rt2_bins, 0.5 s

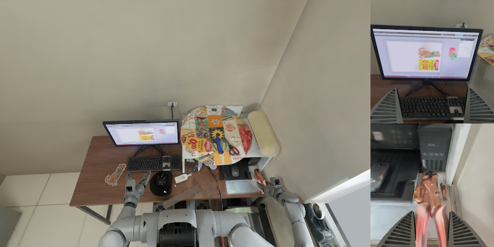R 335 -613 99, 63 1 -78, 1 -100 0, 63. L 364 247 328, 93 -3 -37, -2 -100 3, 119. Camera -126 -26 1398, 63 -3 -77, -5 -100 -1

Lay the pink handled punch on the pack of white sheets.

0 149 125 100 128 128 128 157 128 128 128 128 128 128 2
